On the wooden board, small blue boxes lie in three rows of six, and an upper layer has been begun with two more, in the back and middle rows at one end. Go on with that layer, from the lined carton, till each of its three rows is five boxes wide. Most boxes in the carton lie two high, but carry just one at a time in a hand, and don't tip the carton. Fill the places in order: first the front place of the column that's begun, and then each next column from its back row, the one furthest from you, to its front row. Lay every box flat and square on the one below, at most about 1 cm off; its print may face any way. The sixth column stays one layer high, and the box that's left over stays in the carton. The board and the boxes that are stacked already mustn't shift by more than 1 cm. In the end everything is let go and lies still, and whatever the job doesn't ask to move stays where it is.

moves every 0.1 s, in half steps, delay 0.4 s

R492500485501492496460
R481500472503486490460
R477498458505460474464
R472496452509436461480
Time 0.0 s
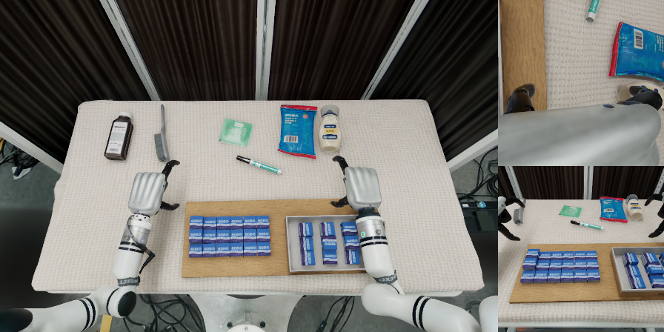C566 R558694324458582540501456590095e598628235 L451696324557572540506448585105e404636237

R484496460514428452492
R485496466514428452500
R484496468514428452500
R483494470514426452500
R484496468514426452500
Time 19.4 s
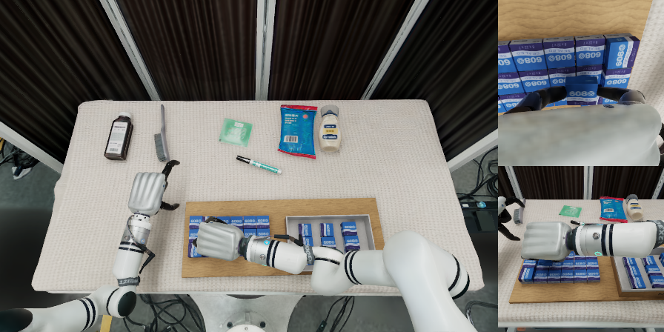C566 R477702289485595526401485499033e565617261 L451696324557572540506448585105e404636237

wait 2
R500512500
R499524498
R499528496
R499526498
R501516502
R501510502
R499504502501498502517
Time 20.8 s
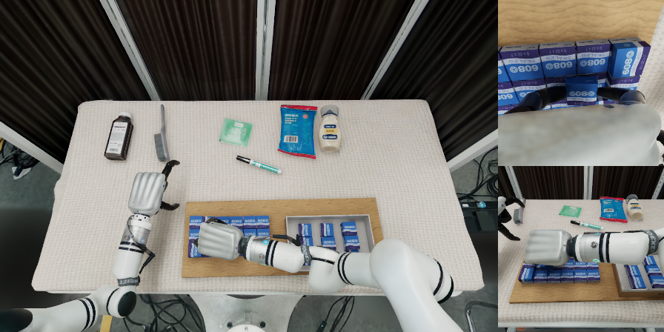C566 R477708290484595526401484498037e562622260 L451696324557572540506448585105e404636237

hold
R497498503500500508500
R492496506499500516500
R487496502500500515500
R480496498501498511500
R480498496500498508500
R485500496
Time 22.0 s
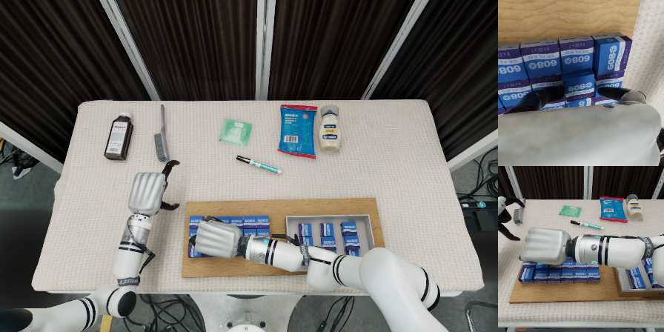C566 R473706290474593525404473498038e561626258 L451696324557572540506448585105e404636237

R620482511507504491507
R644488512510506486505
R649484511515506484500
R651484510514508481500
R651484512516508480500
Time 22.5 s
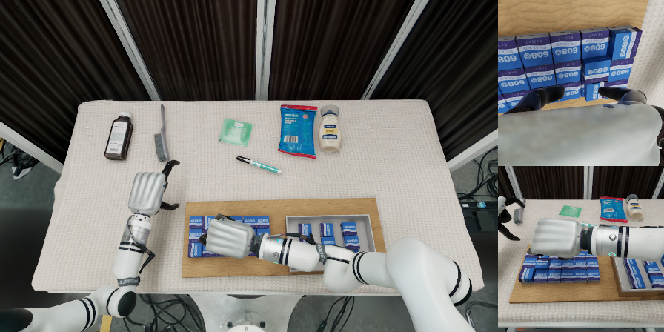C566 R488700290477593527403476499041e572618259 L451696324557572540506448585105e404636237

R649484511516508480500
R650486507514508481500
R650486507510506486500
R651486510507504490500
R638486510506502493500
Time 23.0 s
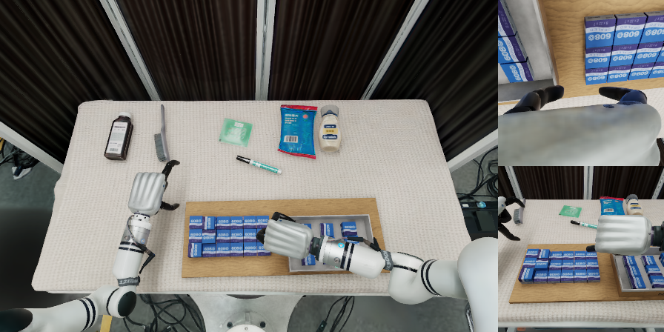C566 R525697292494591540400492503041e590606254 L451696324557572540506448585105e404636237

R627486507
R591490503
R558494502
R521498498
R507502498
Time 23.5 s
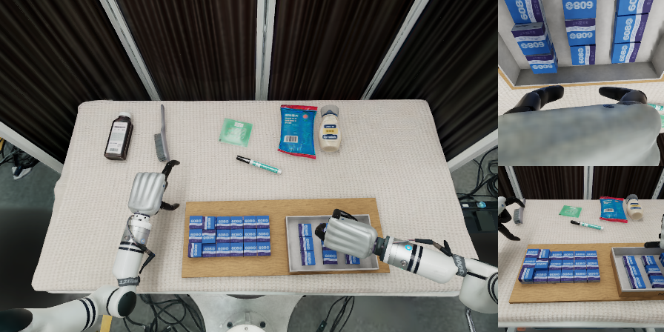C566 R561694294502589545400500506041e600602246 L451696324557572540506448585105e404636237

R497502497
hold
hold
R499518498
R499536498
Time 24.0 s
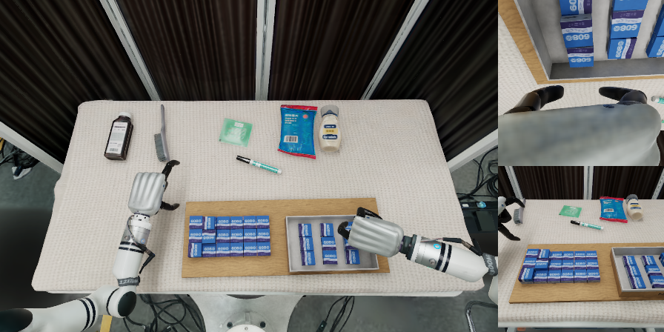C566 R569693295503589546400500506041e602606243 L451696324557572540506448585105e404636237

R497552497
R495558496
R493550496
R494540498
R496524501
R496514499
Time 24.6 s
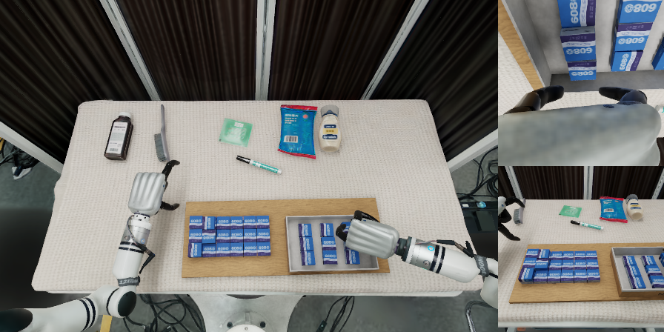C566 R569702294503589545400501506041e601613242 L451696324557572540506448585105e404636237

R498504499500500500466
R499500502500500500466
R499482502500500500483
R499468502500500500483
R477454500502500501483
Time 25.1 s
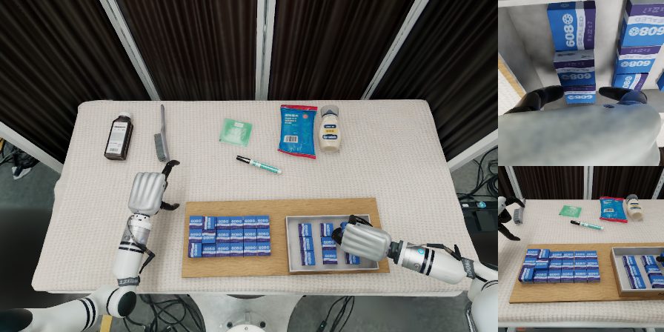C566 R568708294503589545400500506032e599621240 L451696324557572540506448585105e404636237

R453450497
R412464489499500504490
R385482486499500504490
R367494479498500508490
R365498478497500510490
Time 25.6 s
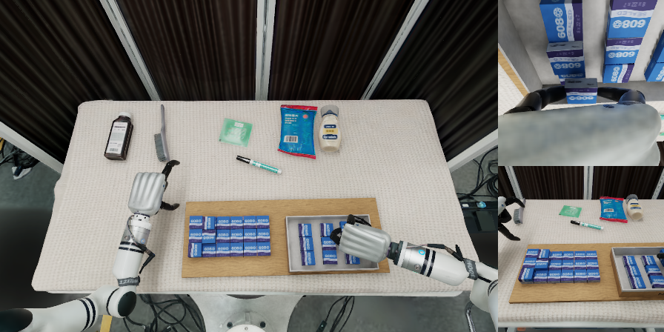C566 R562701292501589546400499505032e600613243 L451696324557572540506448585105e404636237

R362502475497500512490
R360502473499498512490
R360502473499498512490
R358502472497500510490
R358504472496500507490
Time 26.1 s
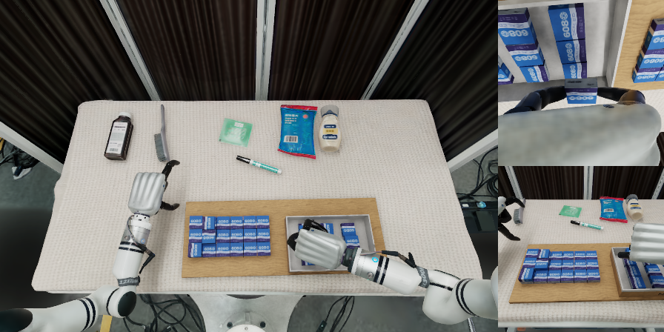C566 R527698288495588547400492504032e594610250 L451696324557572540506448585105e404636237

R357504468493498509490
R371508472496498505490
R381510472
R419520479
R449524483
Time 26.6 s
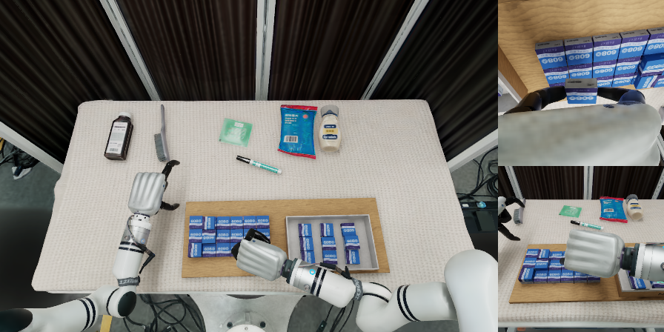C566 R495698283489587547401486504032e584620252 L451696324557572540506448585105e404636237

R481516495
R490504497
hold
hold
hold
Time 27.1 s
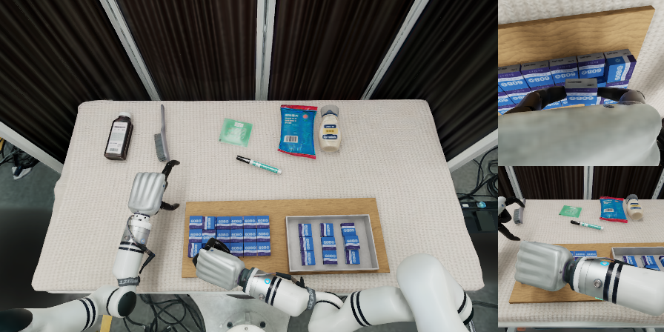C566 R477702279488588546401485503032e573630253 L451696324557572540506448585105e404636237

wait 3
R501512498
R501526496
R501528496
R498522499
R499514504
R499510502
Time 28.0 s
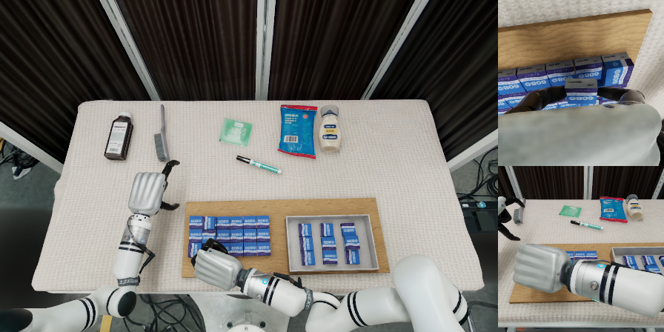C566 R477704279488588546401485503032e572631252 L451696324557572540506448585105e404636237

R499504502500500500518
R500500500499500502518
R500498500499500502512
hold
hold
